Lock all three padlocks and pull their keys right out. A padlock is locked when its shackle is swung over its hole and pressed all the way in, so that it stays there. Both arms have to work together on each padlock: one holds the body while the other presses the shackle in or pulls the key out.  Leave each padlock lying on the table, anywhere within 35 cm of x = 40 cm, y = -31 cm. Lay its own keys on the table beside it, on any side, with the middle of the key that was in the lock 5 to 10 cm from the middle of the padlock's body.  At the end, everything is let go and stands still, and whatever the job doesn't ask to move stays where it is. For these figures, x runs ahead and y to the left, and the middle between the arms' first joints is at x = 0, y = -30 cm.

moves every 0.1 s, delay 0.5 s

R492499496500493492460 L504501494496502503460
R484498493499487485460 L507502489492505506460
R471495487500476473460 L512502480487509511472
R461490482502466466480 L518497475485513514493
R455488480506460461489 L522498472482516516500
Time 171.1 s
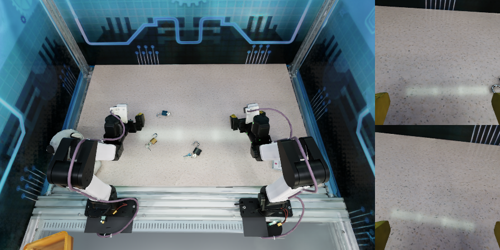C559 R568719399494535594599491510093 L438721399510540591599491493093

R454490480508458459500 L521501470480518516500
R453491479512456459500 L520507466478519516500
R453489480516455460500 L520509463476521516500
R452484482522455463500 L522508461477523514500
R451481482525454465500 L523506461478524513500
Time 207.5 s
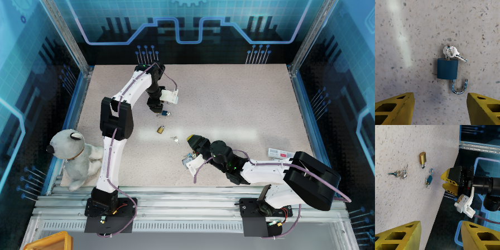C559 R503709360431530566469405510034 L470730413514599503484506401047

L499500502
L499500502
L499500502
L499500502
hold
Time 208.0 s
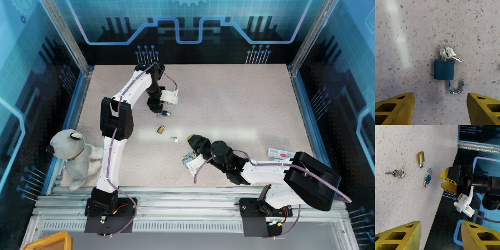C559 R503708360431529566470405510034 L470730412514599502484505401047

hold
L502504499499500501500
L504508498498501501500
L507514496496502502500
L510517493495502502500
L509513493495502502500
L507512493496502501500
L504509495
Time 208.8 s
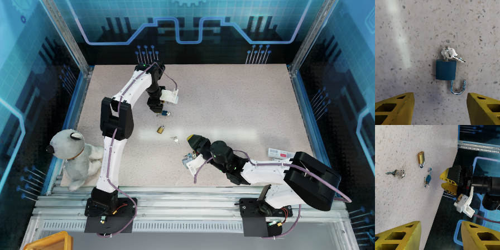C559 R503708360431529566470405510034 L470730412514599503484505401047

L502509496
L502511496
L503512496
L503514496
L503515498
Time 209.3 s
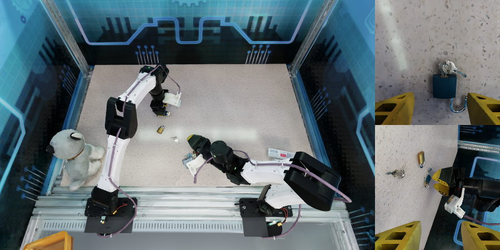C559 R503708360431529566470405510034 L472736412513599498482500402047

L504515499
L504513499
L504510500
L504509499
L504507499
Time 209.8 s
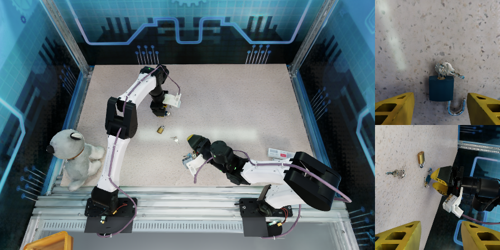C559 R503708360431529566470405510034 L472737411512599496482499402047

L504507499
L504508499
L503506499
L503504500
L501502500
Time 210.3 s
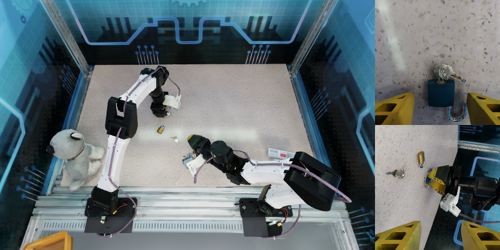C559 R503708360431529566470405510034 L472739411512599496482499402047

hold
hold
hold
hold
R499500500499500500488 L500499500500500500460
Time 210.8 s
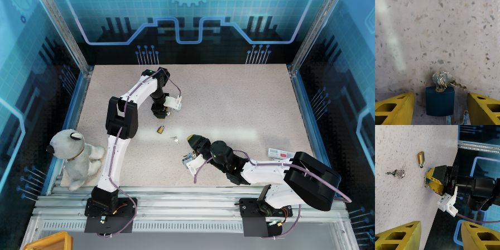C559 R503708360431529566470405510034 L473741410512599496481499402047

R498500499499500500488 L500499499500500500460
R496500498500499500494 L500499499500500500474
R495500498 L500499499500500500477
R493500497 L500499499500500501477
R492500496500498500500 L500499499499499501477
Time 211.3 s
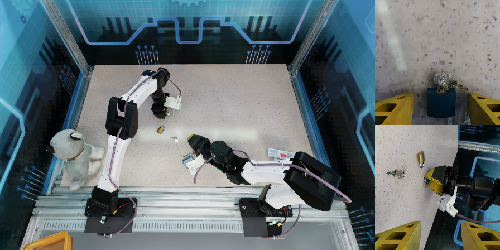C559 R504708360431529566470405510031 L473741410512599497481499402037

R491500497 L499484499500499500490
R491500498 L500469499
R490500499500499501500 L501455492499487500490
R490500501 L502443486497475499490
R490499502 L503449475494461499490
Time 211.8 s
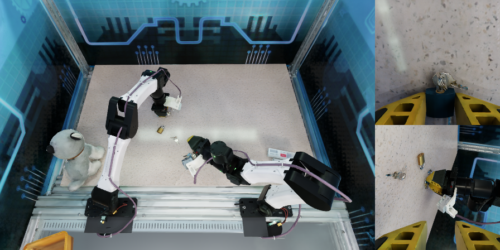C559 R503708360430529565470405510023 L473741411513599497481499402024

R488496503501499501500 L504448471494452498490
R487494504 L504453469494447498490
R486493506 L505461469493444498490
R486493506502500502500 L505469473493442498490
R485492506502500503500 L506474476494441498490
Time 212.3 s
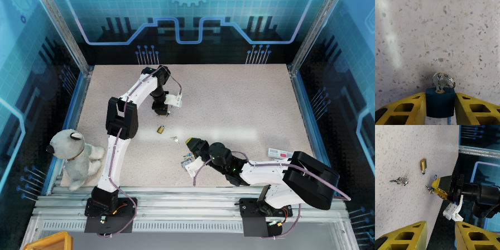C559 R502710358429530564469406510023 L473736409512599495493496400024

R486492507503500503500 L508475479495441498490
R486491508503500503500 L509474482497441498490
R486490508503501503500 L510473483497441497490
R486490509502501503500 L510474483497441497490
R486491509502501502500 L510475483496441498490
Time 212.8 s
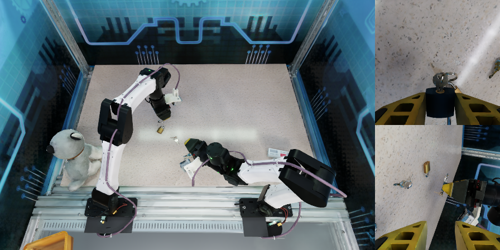C559 R500711358429532563467406511023 L474728395513599491545486412024

R487492509 L510476484496441498490
R488494509 L510477483495441498490
R489495509 L509478483495441498490
R489496510 L509478483494441498490
R488494510 L509478483494441498490
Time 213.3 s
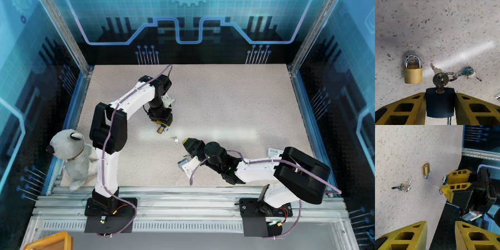C559 R498712359429532563467406511023 L477726381516598488593481469024

R489493510502501502500 L508479487495449498490
R489492509 L507480490497457498490
R490492508502501502500 L506482498500471498490
R491493507 L504484503502482498490
R492494507 L503484506504490497490
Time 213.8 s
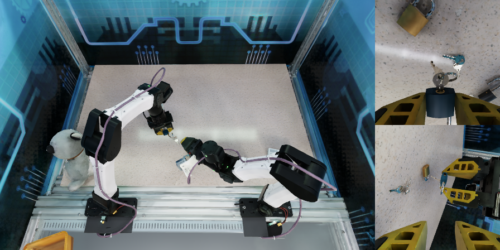C559 R496713360429533562467407512023 L481723371519597488592486536024

R493495507 L502484506505494497490
R493495507 L502485506505496497490
R494494506 L502485505505497498490
R496495504 L501486505505498498490
R498496502 L501490504504499499490
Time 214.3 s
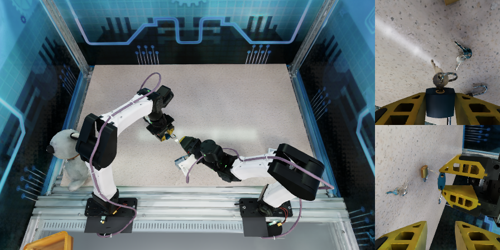C559 R495712361429533562467406512023 L483722366522597489571492570024

R500499502 L501495503
L500498503
L500500503
L500500502
L500500502
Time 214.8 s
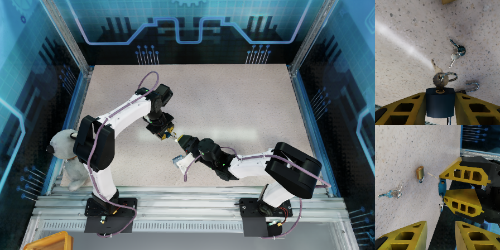C559 R493711362429532563468406511023 L484720367524597492568490573024

L500499502
hold
hold
hold
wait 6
R499500503497502502500
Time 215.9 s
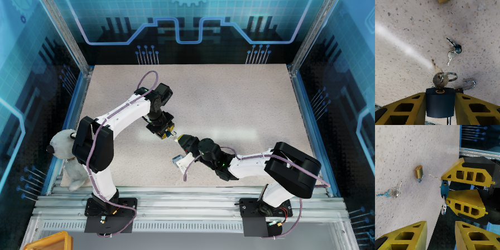C559 R493711362429531563468406511023 L484718367525597494567488573024

R498500507494503505500
R494501513491505508500
R493504516488506509500
R492505516488505509500
R494504511490504508500
R495505507492502505500
R495506504494501503500
R494506505495500502500
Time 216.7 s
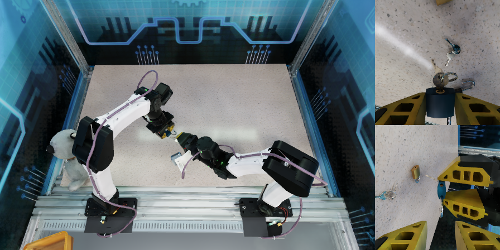C559 R492711365430531565472405515023 L484718368525597494567487573024

R495507505495500501500
R495507505495500501500
R495507504496499501500
R497507502496499500500
R499507500496499500500
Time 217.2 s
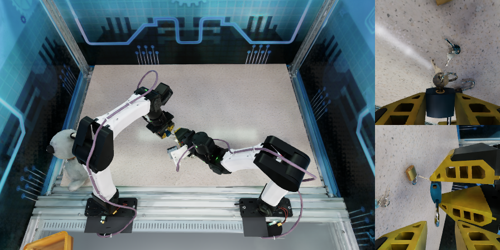C559 R490711370432531566479405522023 L484718368525597494567487573024

R499505498496499500500
R500505498496499500500
R500506498496499500500
R500506497496499500500
R500506498496499500500
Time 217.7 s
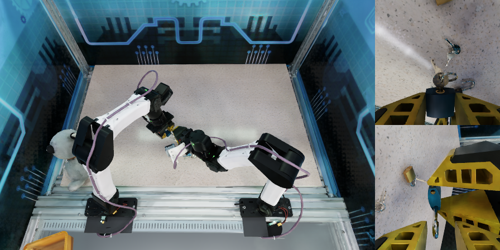C559 R487712372432531567479405523023 L484718368525597494567487573024

R500506498497499499500
R500505498
R500504498
R500502499
hold
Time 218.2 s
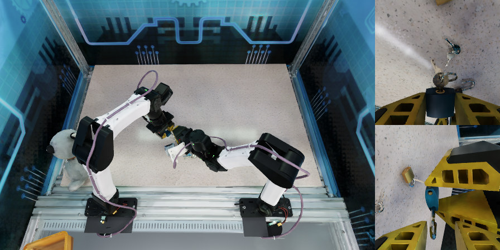C559 R487712372432531567480405524023 L484718368525597494567487573024

hold
hold
hold
R500502499500500501478
R500504499500500501478
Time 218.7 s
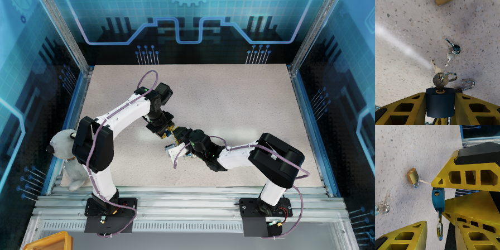C559 R487713372432533565479406526023 L484718368525597494567487573024

R501503499500500501492
R501502499
R501503498495502505500
R501504498490505510500
R501504497479510522498
R501506497470515531498
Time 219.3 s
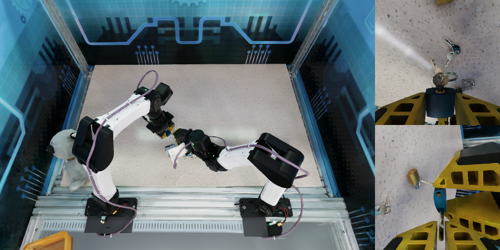C559 R487714372432533565479406526004 L484718368524597494567487573024

R501506496460520541498 L500501500
R501506494454524547498 L499501501
R501505493449527552498 L499501501
R500505492446529555498 L498502502
R500504493445530556498 L497503502
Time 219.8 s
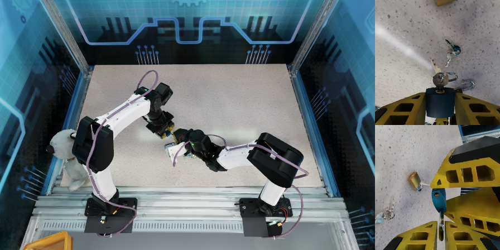C559 R487714372432533565492408538004 L484718368524597494567487573024

R499503493444530557498 L496503502500499501490
R499501493444531557498 L496503502
R499500493444531557498 L496504502
R500499494445531556498 L496503502
R500498496446531554498 L496504502
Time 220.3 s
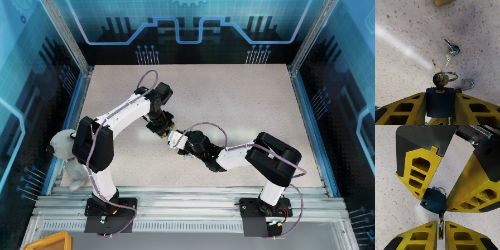C559 R486716371433533567544446572004 L484718368525597495567487573024

R501498497450528550498 L497504502
R502498498453526546498 L497504502
R503499499461522537498 L497503502
R503499499468519531498 L497503502
R504500500477515521498 L499502500
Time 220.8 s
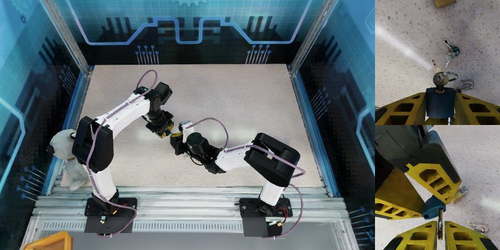C559 R484716369435535567575537554004 L484718369525597495567487573024

R505501500484511514498 L501501498
R504502502490508508498 L505500494499504499490
R504504503494506504498 L508498492498504497490
R503505504496506502498 L513496487497506495490
R502506505497505501498 L518494482496507494490
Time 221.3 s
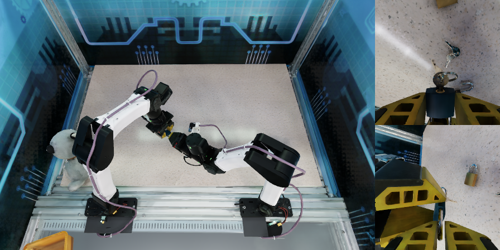C559 R483714368434537566546589496004 L484718369524597495566488574024

R501507507499504498498 L524491476494509491490
R501508508502503495498 L531488470493510489490
R501508509503502494498 L534487467492511488490
R502508510504502493498 L537485464490511486490
R502507509503503494498 L538485463490511485490
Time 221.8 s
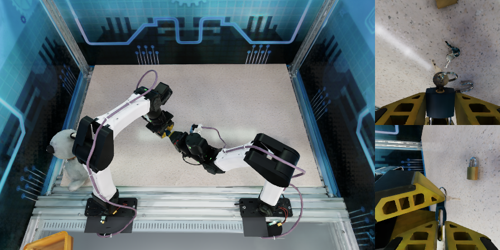C559 R482714368434537566534592482004 L484718369524597495566488574024

R503506509501504496498 L537485464490510485490
R503506508501503497498 L536485465489510485490
R503506508501503497498 L536485465489510485490
R503505506501503497498 L528488473491508488490
R503503504501503497498 L519491480494505491490
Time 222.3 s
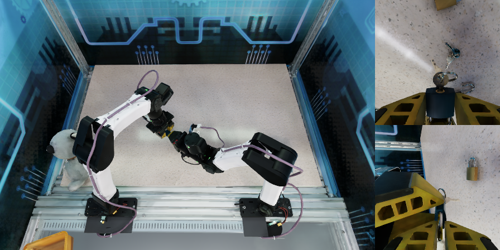C559 R482715369435537566534592481004 L484718369523597496567488573024

R503502502501502497498 L511495488495503494490
R504502500501502497498 L503498496497501496490
R504501499502502497498 L499500499498500498490
R504501498502501497498 L495501503499499499490
R504501498502501497498 L497501502
R505501499502502497498 L498501501
R505501499502502497498 L498501501
R505501499502502498498 L498501501
R505501500501502497498 L498501501
R505501500501502498498 L498501501
R505501500 L498501501
R505500500 L498500501
R504500500 L498500501
R504500500 L498500501
R504501500 L498500501
R504501500 L498501501
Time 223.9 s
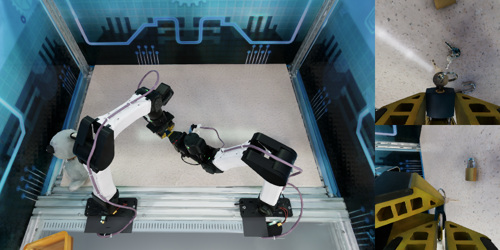C559 R482715369435538566535592482004 L484719368523597495568488572024

R503501500 L497501501
R502501500 L497501501
L496501501
L496501502
R501501500500500500528 L496501502
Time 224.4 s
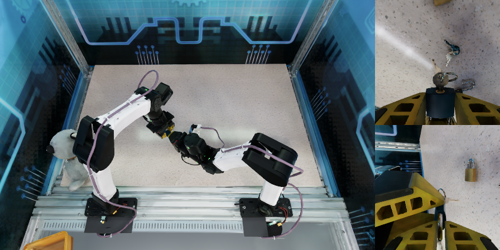C559 R482715369436538567536592482004 L484718368525597494568487572024

R501501500500500500528 L496501502
R500500500500500500519 L497501501
R495495500 L503501497
R494494500501498502500 L505500496
R494494500501498502500 L504500496
R500491494501497503500 L504500497
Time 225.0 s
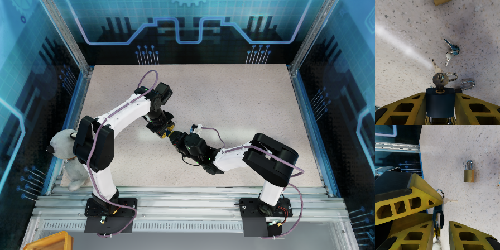C559 R483716369437539568537591482020 L484718369525597494567487573024

R506488489501497503500 L504500497
R515484480504495502500 L503500497
R521484474507492499500 L502500498
R517488477512488493500 L501500498501509498490
R508491482516485488500 L501500499503519495490
R501496487518482484500 L502500498506534491490
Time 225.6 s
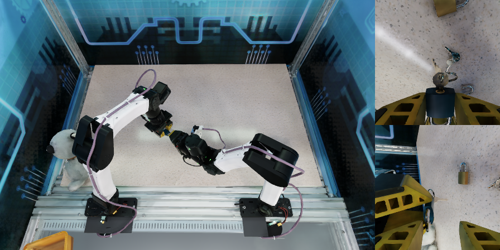C559 R485716368438539568537591481030 L482719370524597495567487573024

R500501490520481481500 L502500498509545488490
R500503491520481480500 L504499497511552484490
R501503494521482480500 L504498499513555482490
R500503494522482480500 L505496500516556479490
R499503494522481480500 L507496501518557478490
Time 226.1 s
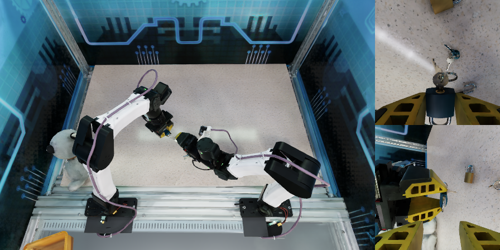C559 R492709363435533568542591496030 L483719369524597495573486567024

R499503495523481480500 L508495501520557476490
R498503495523481481500 L509493503522557475490
R497501496523481482500 L510493503524556474490
R496500496524481483500 L510494503525555473490
R496499496524481483500 L510495502527554472490
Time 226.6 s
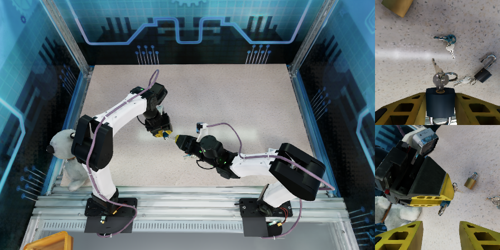C559 R492707362430531564559576527030 L481720366531594488595471514024

R495498497525481484500 L510494502528553471490
R494497497525481484500 L510494503529552471490
R493496498525481485500 L510493503531551470490
R492495499525481486500 L510494503532550470490
R491494500526481486500 L510496501532549469490
